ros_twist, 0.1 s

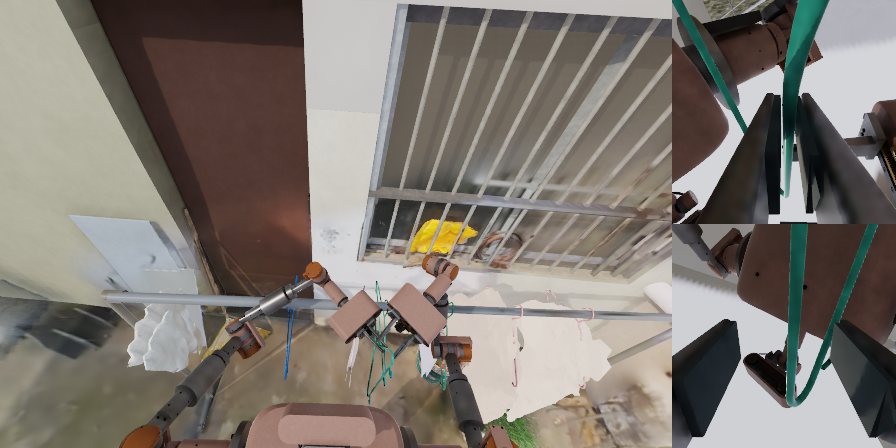R 235 -158 1754, -69 70 -16, -64 -70 -32, 47. L 259 -154 1685, -79 -61 8, 60 -75 29, 7. Camera -49 -1 2470, 71 -2 -71, 1 -100 4

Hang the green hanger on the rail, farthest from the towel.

right_twist: {linear: {x: 0.022, y: -0.024, z: 0.037}, angular: {x: -0.03, y: 0.02, z: 0.00}}
right_gripper: {position: 0.046}
left_twist: {linear: {x: -0.013, y: 0.039, z: 0.037}, angular: {x: 0.00, y: 0.00, z: 0.00}}
left_gripper: {position: 0.000}
